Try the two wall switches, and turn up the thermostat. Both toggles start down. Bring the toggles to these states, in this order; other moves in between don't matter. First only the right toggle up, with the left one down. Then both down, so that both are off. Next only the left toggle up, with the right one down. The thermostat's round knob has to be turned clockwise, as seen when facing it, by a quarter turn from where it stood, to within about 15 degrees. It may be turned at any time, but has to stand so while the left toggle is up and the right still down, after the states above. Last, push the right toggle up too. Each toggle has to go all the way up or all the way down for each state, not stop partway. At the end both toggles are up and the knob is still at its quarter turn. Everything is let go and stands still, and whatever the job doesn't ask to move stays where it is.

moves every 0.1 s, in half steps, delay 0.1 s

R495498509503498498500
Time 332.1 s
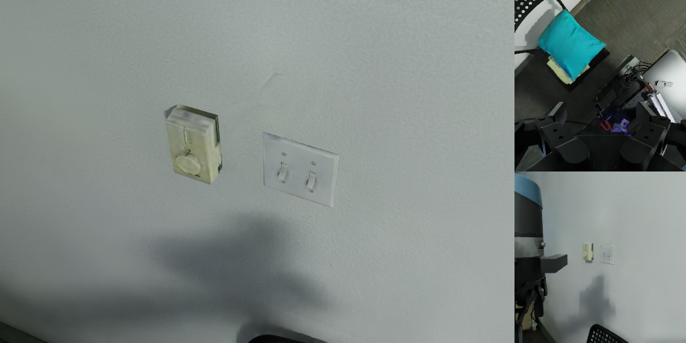C547 R517718292501600500541500409085

R492496519506498495500
R479492545513494487500
R469490563518492483500
R452484594526486474500
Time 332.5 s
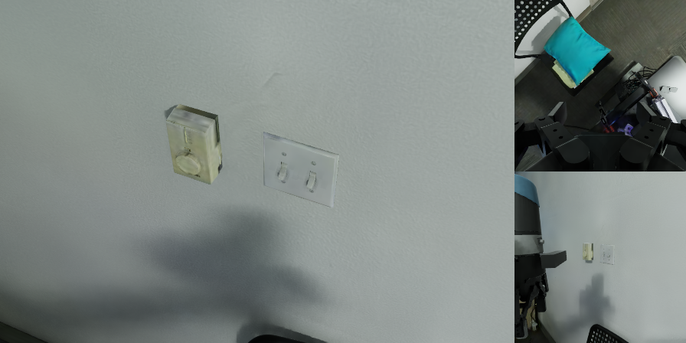C547 R516717297506600506543502410085

R445480610530484471500
R436478628534480465500
R433478630535480464500
R431478634537480463500
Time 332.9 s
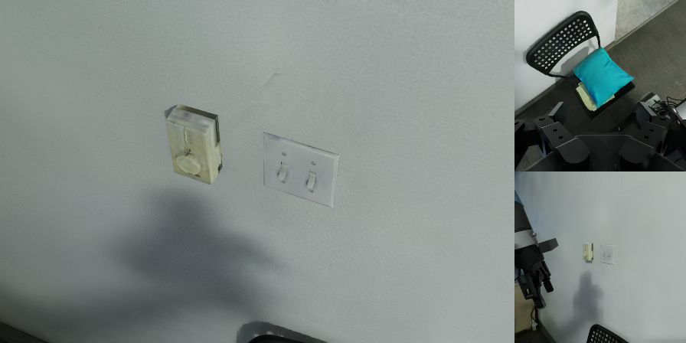C547 R506712318524593527553510416085

R432478633537480463500
R433478635535480464500
R432480633534480463500
R432478633535482464500
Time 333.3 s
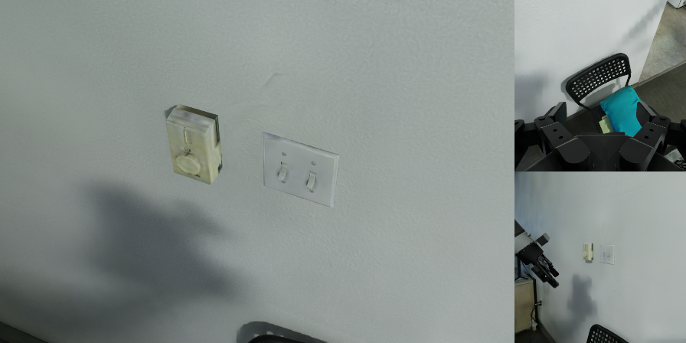C547 R494706343539576552566515427085

R432476633537480463500
R433474635537480463500
R431474634536480461500
R431474634536480461500
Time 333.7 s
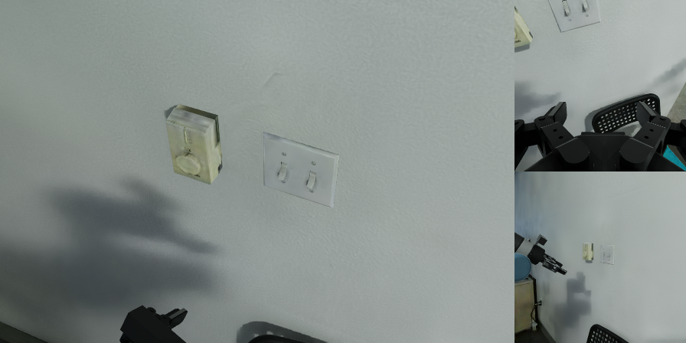C547 R482701367547551572578514439085

R431474634537480463500
R434476632535480464500
R433476628535482464500
R444480606529484469500
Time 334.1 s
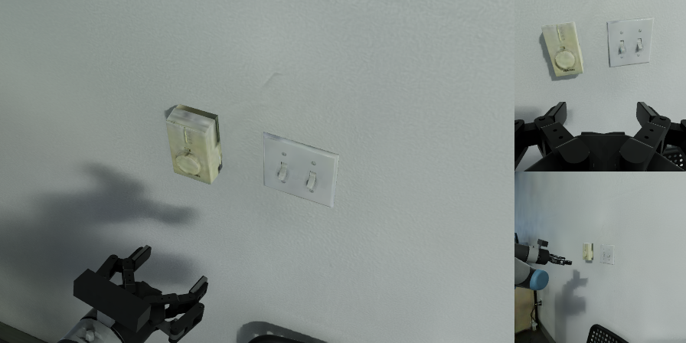C547 R470695392546521587587508452085

R453486589523488474500
R469494558513492484500
R477498541510494490500
R488502517503496495500
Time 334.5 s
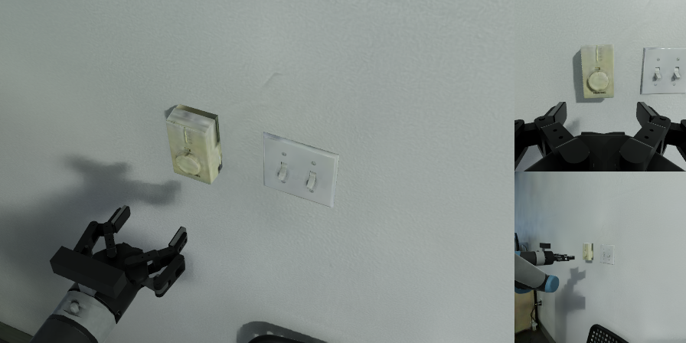C547 R463692406541502591591501459085

R493504508
R498506501
R498506501
R498506501
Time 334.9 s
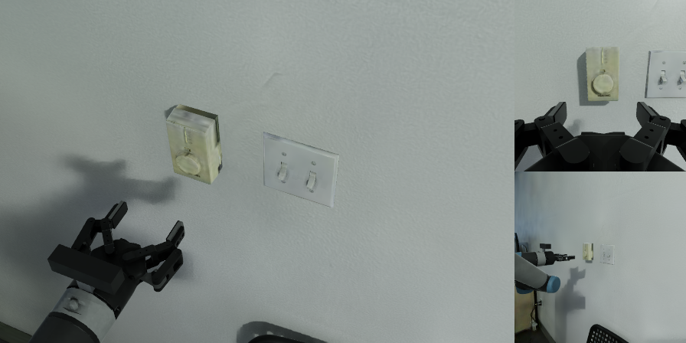C547 R462692408540500592592500460085

R498506501
R500504500
hold
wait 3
R503498508500500500465
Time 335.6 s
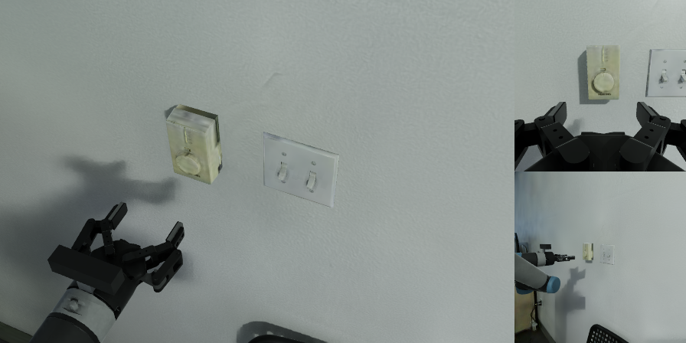C547 R462692408540500592592500460085

R510496515500500500465
R523490538500502500465
R535486557500502500480
R539486568500502500494
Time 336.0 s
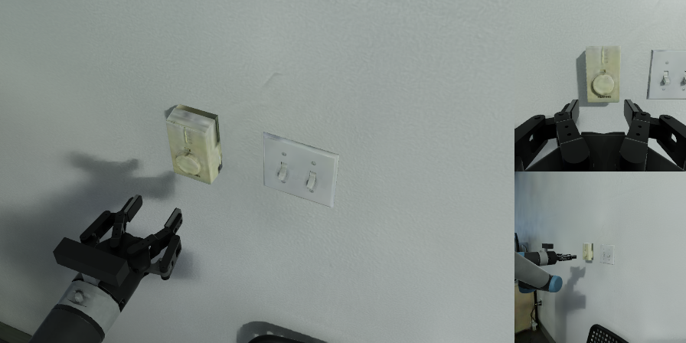C547 R464691412540500592592500460053

R539490568
R530494558
R525496547
R515498532
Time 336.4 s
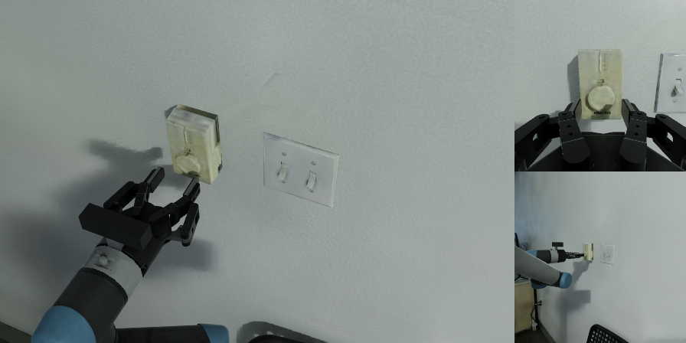C547 R470690423540501591591500460050

R513500523
R509500518
R510500515
R507498512
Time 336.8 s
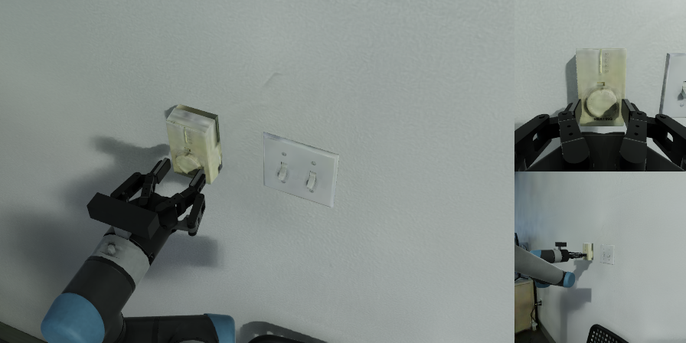C547 R471690427540501591591500460050

R507498505
R504500502
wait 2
R503500500500500500490
R501500502500500500490
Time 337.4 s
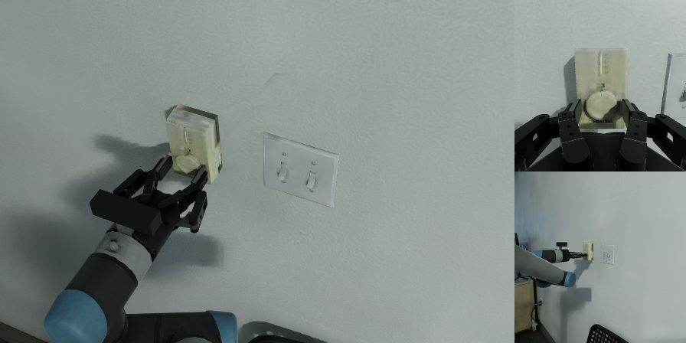C547 R472690428541501591591500459050

R501500502500500500490
hold
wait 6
R500500500511500520500
R500500500518500539500
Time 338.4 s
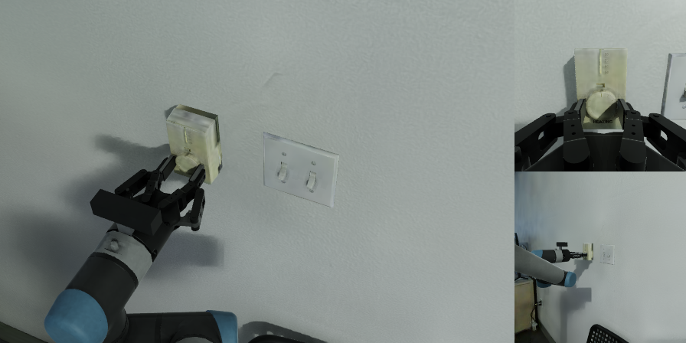C547 R472690428540500591591501460040

R500500500535500577500
R500500500543500599500
R500500500551500615500
R500500500549500617500
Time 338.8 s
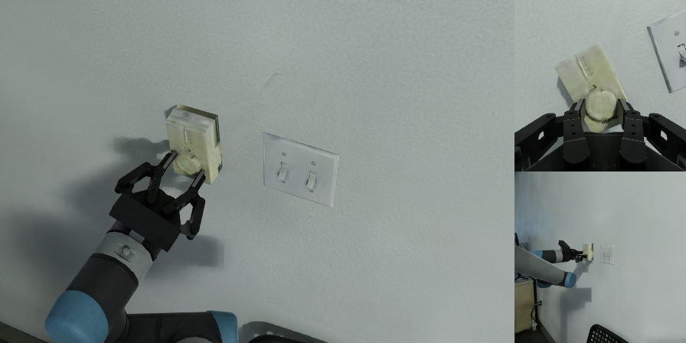C547 R472690428540500591579551465040

R500500500551500615500
R500500500551500615500
R500500500541500593500
R500500500530500570500
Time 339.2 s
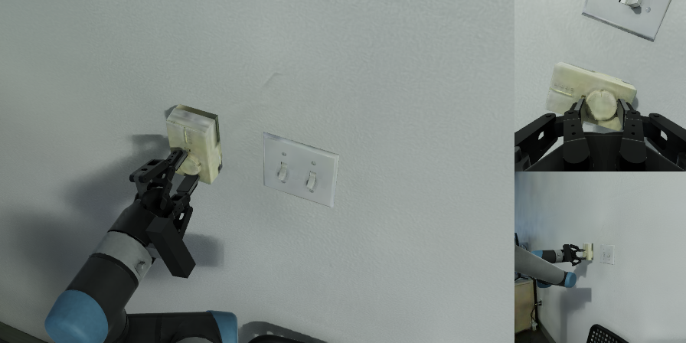C547 R472690428540500591523597490040

R500500500515500534500
R502500499507500515500
R500500497500500500510
R500500497500500500510
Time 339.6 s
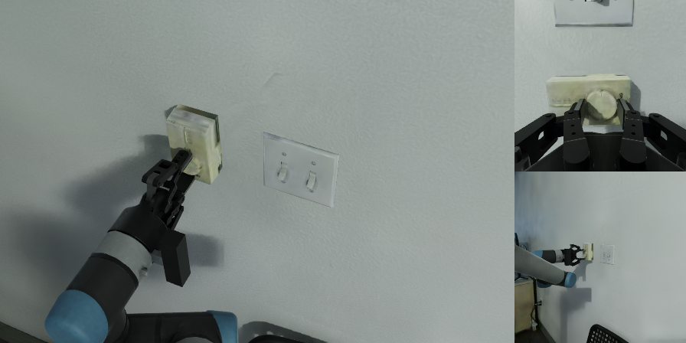C547 R472690428540500591500600500040

R500498497500500500510
hold
hold
hold
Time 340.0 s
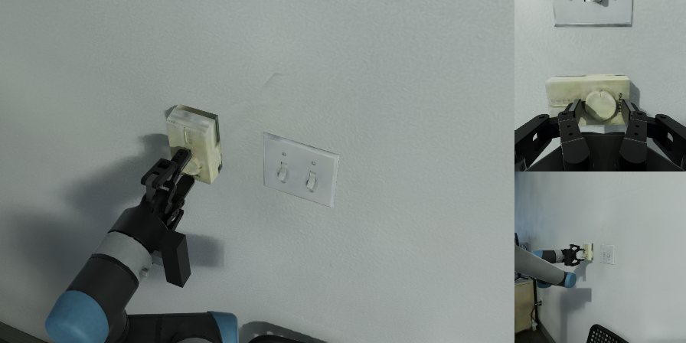C547 R472690428540500591500600500050

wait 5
R506500495
R514500489
R537500479
R554500472
R584498471
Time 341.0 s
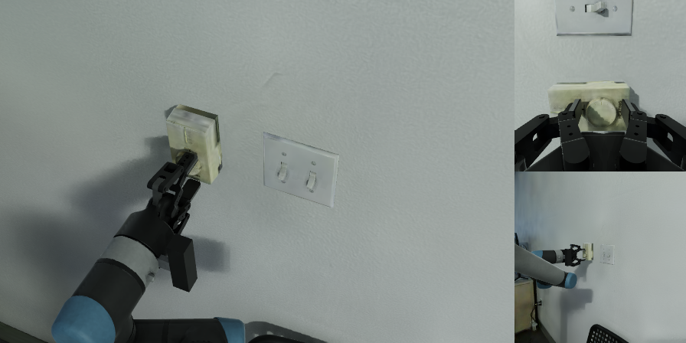C547 R476690426540500591500600500050

R601496476
R621494485
R626494492
R614496496
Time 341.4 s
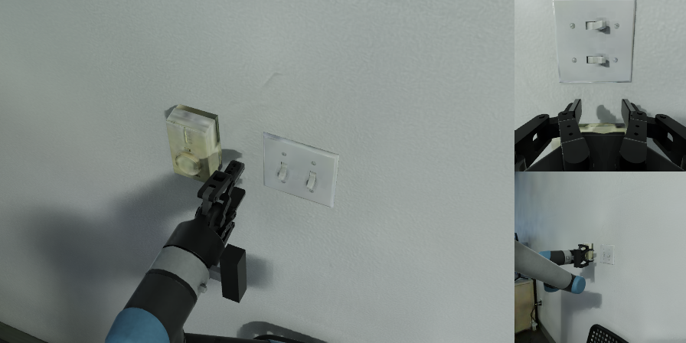C547 R495689422540500591500600500050

R599496493
R578498486
R573498480
R552490482
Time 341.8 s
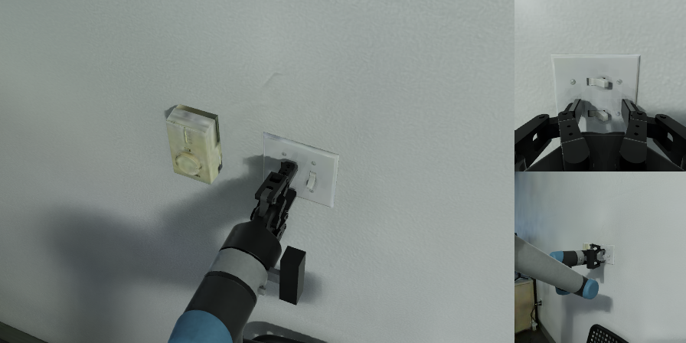C547 R512689420540500591500600500050

R536478487
R512468493
R503464498
R498466501
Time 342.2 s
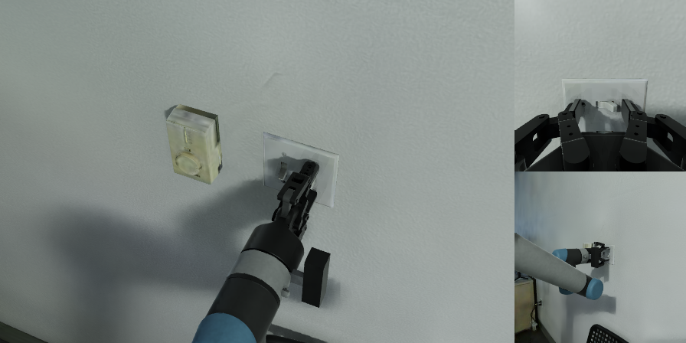C547 R518685418540500591500600500050

R497468502
R498478501
R498488501
R498494501
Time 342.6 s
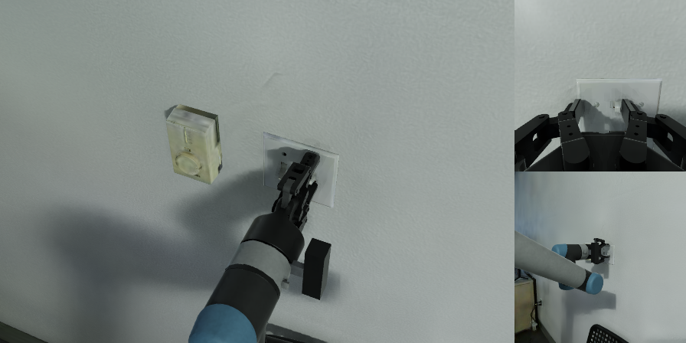C547 R518681418540500591500600500050

R498496501
R498496501
R498496501
hold
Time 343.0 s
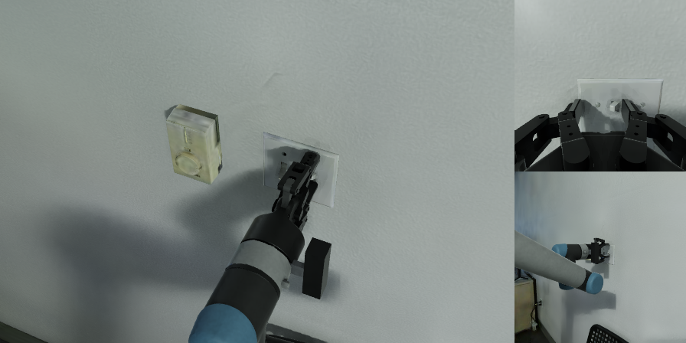C547 R518681418540500591500600500050

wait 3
R498508501
R498516501
R498534501
R500550500
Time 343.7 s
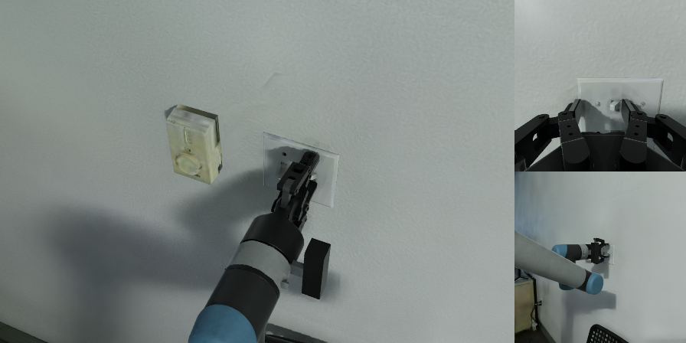C547 R518681418540499591500600501050

R501562502
R501562502
R501552502
R500542500
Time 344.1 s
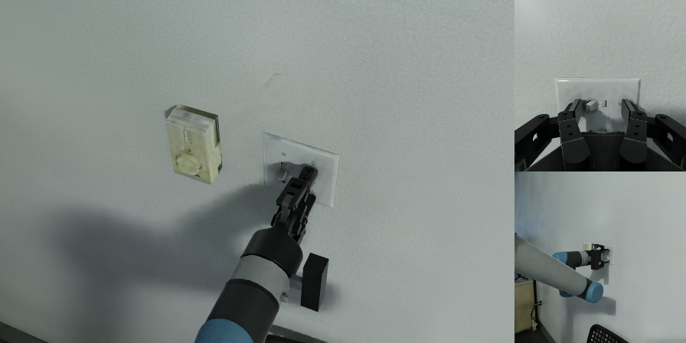C547 R518689418540499592500600501050

R501528502
R501522502
R501516502
R501514502
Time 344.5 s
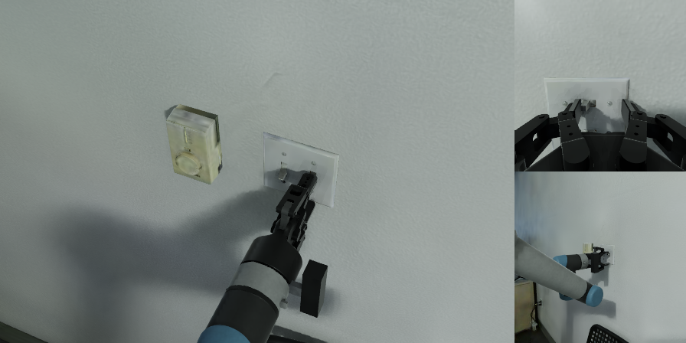C547 R518692418540499592500600501050

R501514502
R501514502
R500508500
R500504500
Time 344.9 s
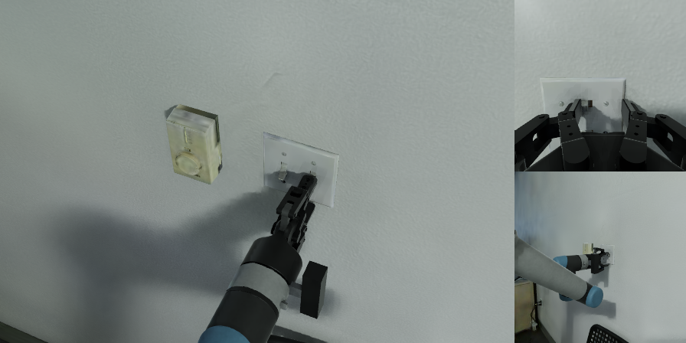C547 R518693418540500592500600500050

hold
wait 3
R491498505
R483494508
R461484518
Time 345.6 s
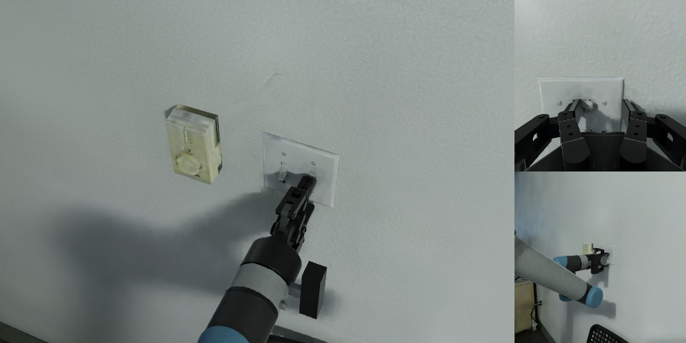C547 R517693418540500591500600500050

R447476524
R447468524
R462462517
R481456508
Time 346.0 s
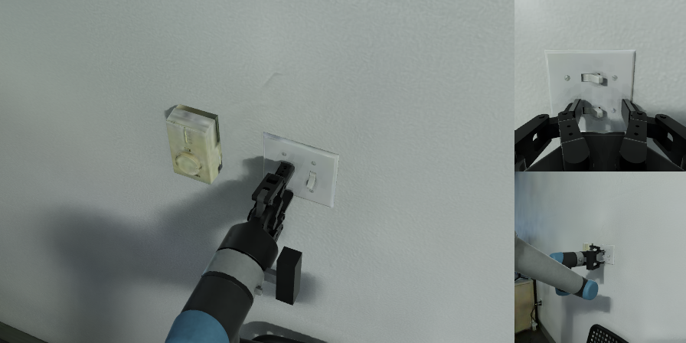C547 R509690422540500591500600500050

R491448502
R499450498
R499454498
R499468498
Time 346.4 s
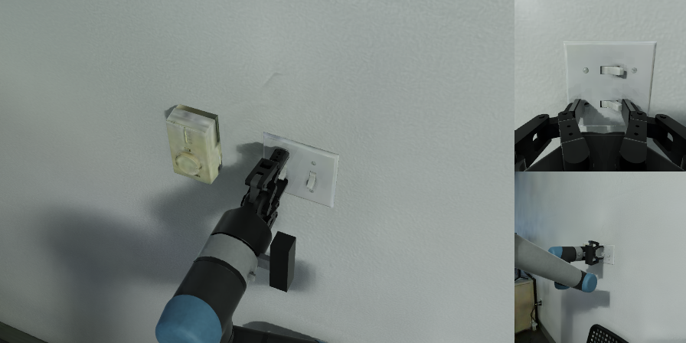C547 R508684423540501591500600499050

R499476498
R499482498
R499484498
R499484498
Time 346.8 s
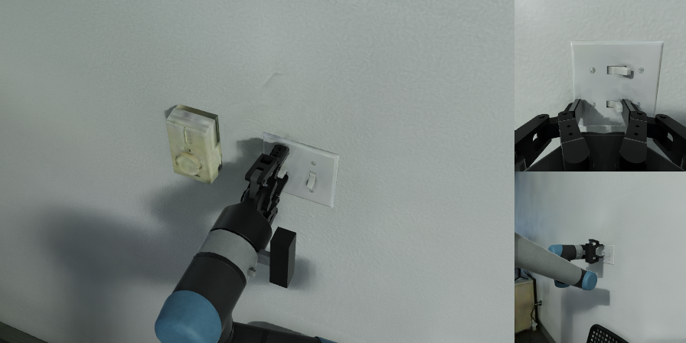C547 R508682423540501591500600499050

R500486497
R499490498
R499494498
R499496498
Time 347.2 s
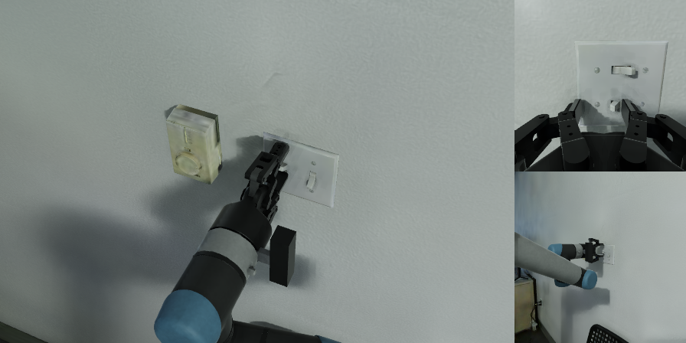C547 R508681423540500592500600500050

hold
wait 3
R502510499
R504520499
R510542497
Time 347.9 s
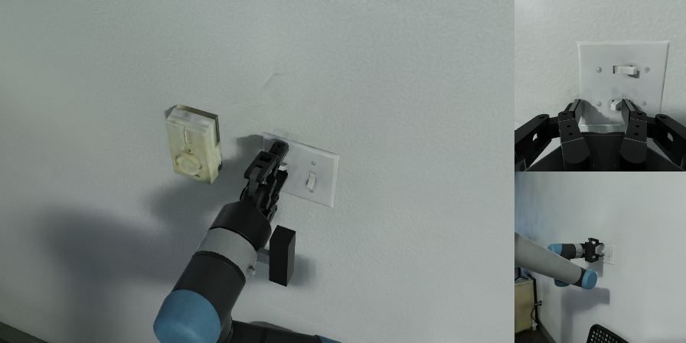C547 R507681422540500592500600500050

R516558495
R536552487
R551532480
R553508480
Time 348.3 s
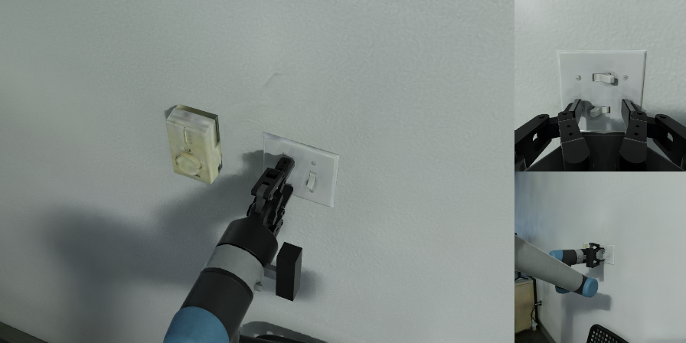C547 R511687420540499592500600501050

R545490482
R525472490
R513464494
R503466500
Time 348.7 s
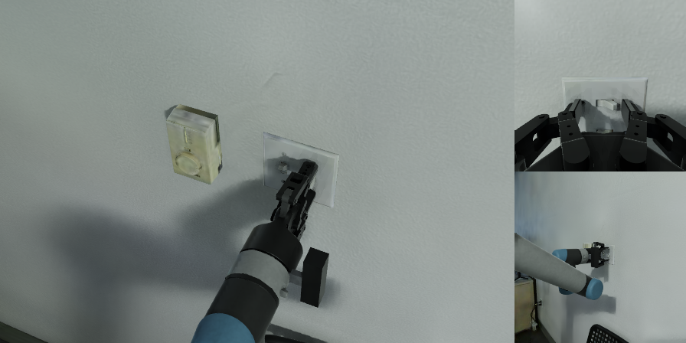C547 R518685418540500592500600500050

R501470502
R501482502
R502490499
hold
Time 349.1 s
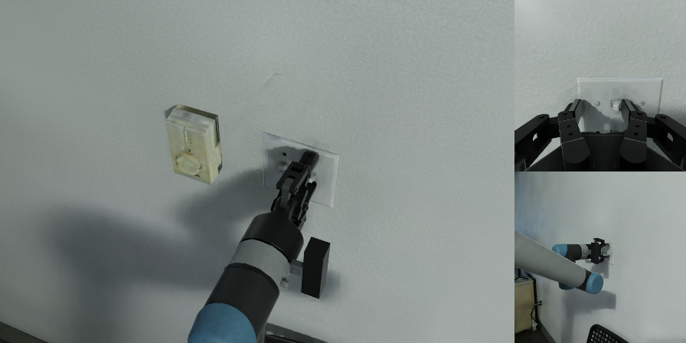C547 R518681418540500592500600500050

hold
hold
hold
R498500494500500500535
R494502487500500500535
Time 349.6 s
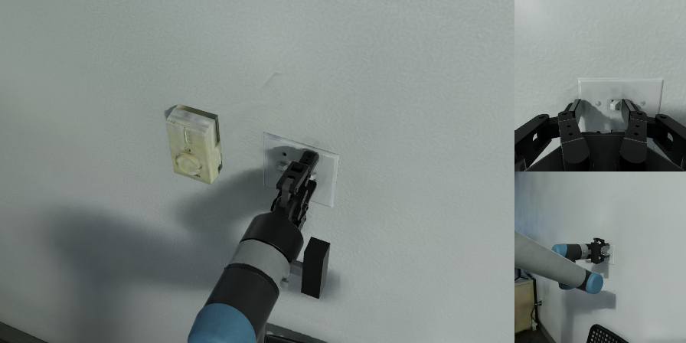C547 R518681418540500592500600500050

R483506465500500500535
R473510450500500500523
R454514432500500500512
R443516425
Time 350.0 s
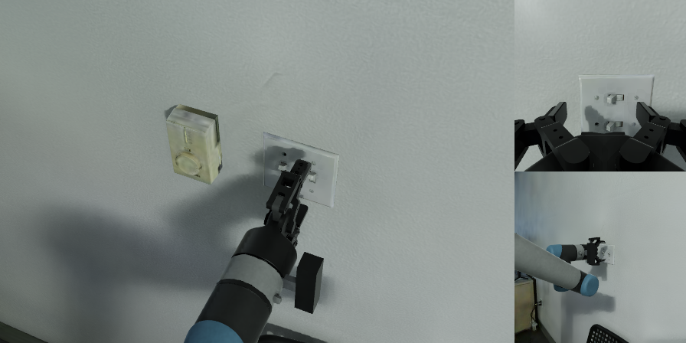C547 R515682411540500591500600500085

R441516429
R450512440
R466508461
R476508473
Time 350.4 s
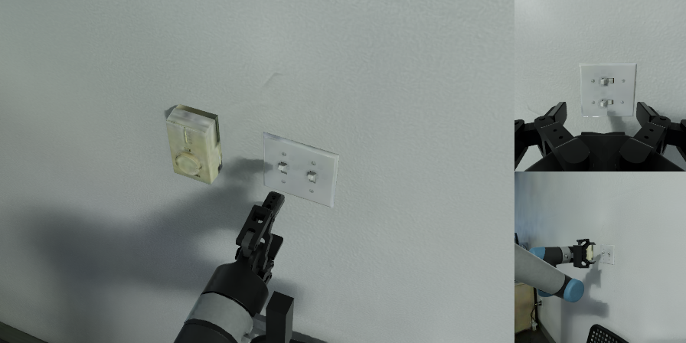C547 R505684399540500591500600500085

R488506489
R493504495
hold
hold
